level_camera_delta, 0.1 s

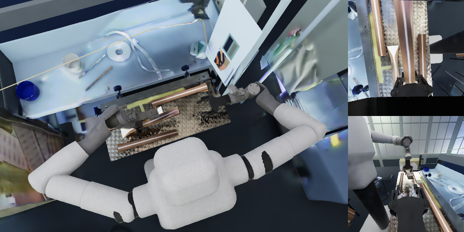R 135 1062 312, -95 0 -31, -31 -1 95, 50. L -143 1152 247, 32 94 11, 32 0 -95, 32. Camera 1229, 1 97 25, 100 -1 0

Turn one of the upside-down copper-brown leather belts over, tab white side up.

R505502501500500500501 L500522499494501518468
